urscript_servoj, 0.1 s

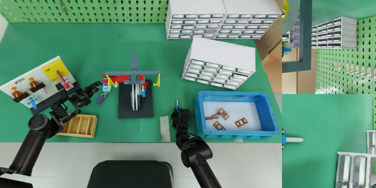R joints 7 -23 22 -97 -31 17 -26, 501 -223 18, 88 -3 -47, -3 -100 0, 14. L joints -11 43 -18 -84 131 38 -6, 542 193 224, 68 -73 0, 0 -1 100, 5. Camera 138 -19 990, 43 1 -90, 2 -100 0
servoj([0.1193, -0.4095, 0.3790, -1.6859, -0.5404, 0.2881, -0.4458]) # right
rq_move(220) # right
servoj([-0.1978, 0.7538, -0.3229, -1.4587, 2.2801, 0.6624, -0.1087]) # left
rq_move(243) # left

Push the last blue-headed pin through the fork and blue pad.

servoj([0.1202, -0.4096, 0.3773, -1.6911, -0.5404, 0.2904, -0.4474]) # right
rq_move(255) # right
rq_move(255) # left
